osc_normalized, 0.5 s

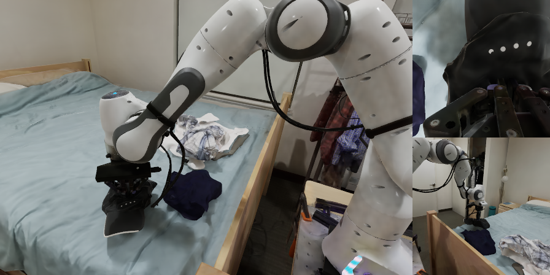R 634 190 196, 2 -2 -100, 69 72 0, 9. Camera 156 532 707, 45 -77 -46, -84 -53 6

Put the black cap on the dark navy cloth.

[-0.157, -0.360, 0.357, 0.001, -0.008, 0.000, 1.00]
